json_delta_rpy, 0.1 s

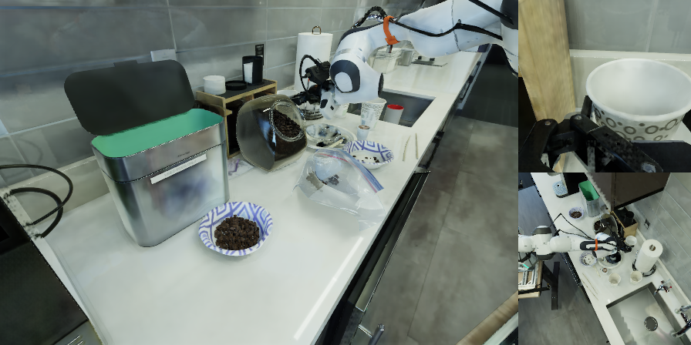R 891 30 114, 86 41 -31, 44 -90 1, 82. Camera 78 559 412, 74 -38 -55, -45 -89 0

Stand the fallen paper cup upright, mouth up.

{"arm": {"position": {"x": -0.5, "y": 0.4, "z": -0.4}}}
